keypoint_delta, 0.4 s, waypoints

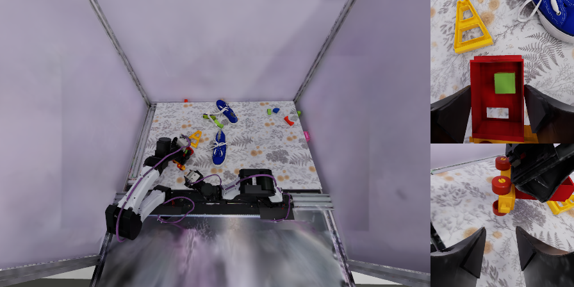R -170 846 298, -74 3 67, 66 -17 73, 42. L -197 825 421, 48 62 62, 71 14 -69, 67. Camera 953, -2 87 50, 100 2 0

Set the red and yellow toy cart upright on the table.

R497492502505492509502496500 L500500500493499507507502493
